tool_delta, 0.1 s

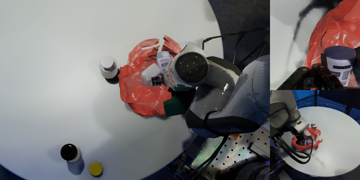R 112 1115 319, -4 98 20, -98 0 -18, 43. Camera 1184, 0 97 25, 100 0 0

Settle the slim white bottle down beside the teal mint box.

R517504488503502513461
